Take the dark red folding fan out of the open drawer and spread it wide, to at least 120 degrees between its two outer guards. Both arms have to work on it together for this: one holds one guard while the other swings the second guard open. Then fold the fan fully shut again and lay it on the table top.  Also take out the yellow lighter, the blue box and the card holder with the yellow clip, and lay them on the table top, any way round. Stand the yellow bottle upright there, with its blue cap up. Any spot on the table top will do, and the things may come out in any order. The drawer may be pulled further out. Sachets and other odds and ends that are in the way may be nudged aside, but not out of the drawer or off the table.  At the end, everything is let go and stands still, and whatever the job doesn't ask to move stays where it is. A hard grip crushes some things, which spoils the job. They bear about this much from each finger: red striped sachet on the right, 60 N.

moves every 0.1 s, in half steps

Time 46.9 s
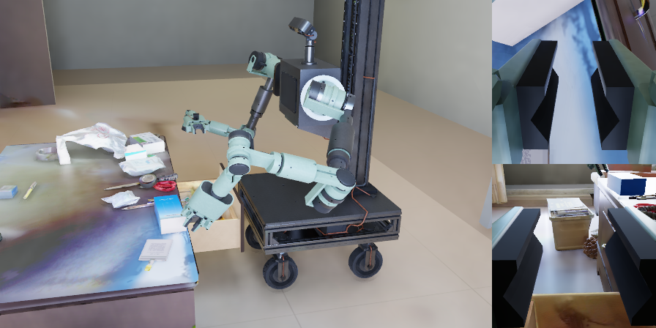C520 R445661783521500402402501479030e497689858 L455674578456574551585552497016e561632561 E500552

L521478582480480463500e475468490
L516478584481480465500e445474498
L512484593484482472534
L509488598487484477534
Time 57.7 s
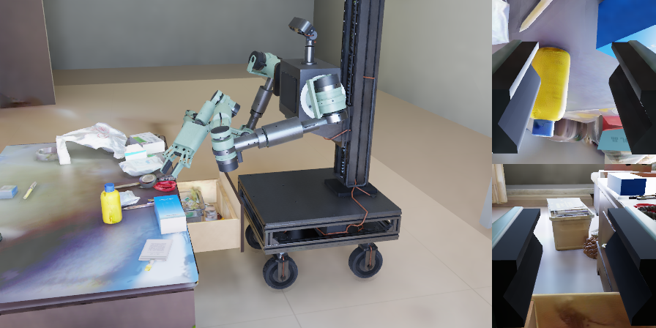C520 R445661783521500402402501479030e497689858 L431661652456569442584508446034e477620627 E500552

L580520602532468474500
L575532603535466473500
L570542602535466473500
L562558598535468473500e501520549
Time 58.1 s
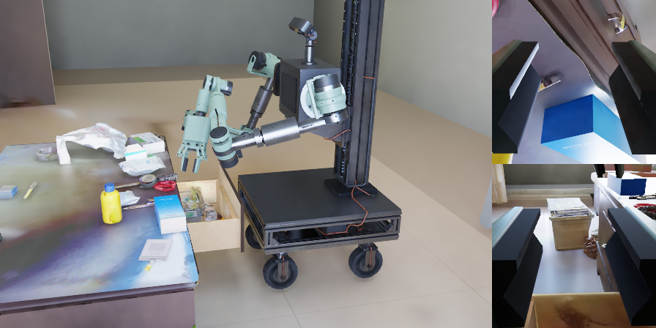C520 R445661783521500402402501479030e497689858 L446669674486588455596501472034e476627645 E500552

L552570596534468475500e505520532
L540580589532468476500
L533590583530470476500
L526596577530470478500
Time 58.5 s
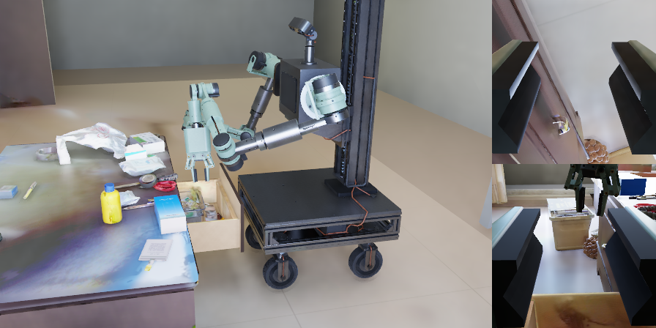C520 R445661783521500402402501479030e497689858 L454686692511597477599488495034e479635650 E500552

L522600577530470478500
L520600576530470478500
L520600574529470480500
L521604564527474481500
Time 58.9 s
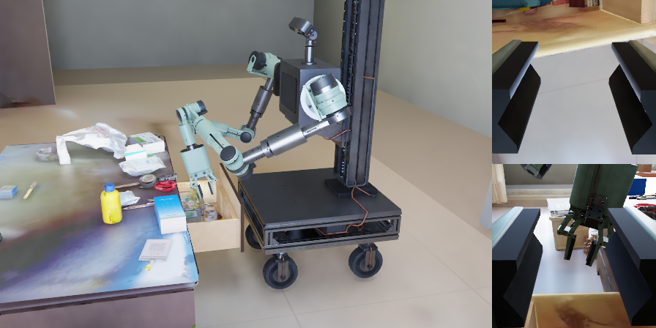C520 R445661783521500402402501479030e497689858 L458708709528596504595472513034e485647652 E500552

L522606556525476481500
L522602540513486489500
L523600526
L523600517e523528509
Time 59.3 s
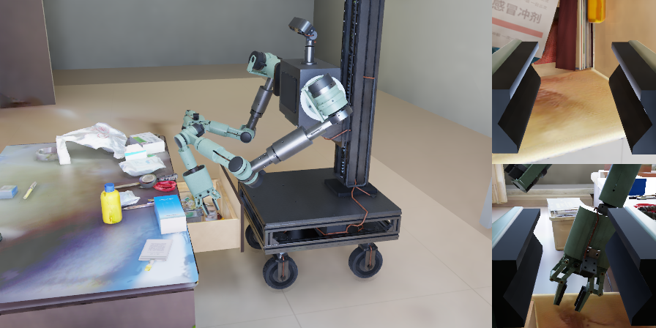C520 R445661783521500402402501479030e497689858 L463730717534593514592464518034e491656654 E500552

L524600511e523526507
L513556505
L504512501
hold
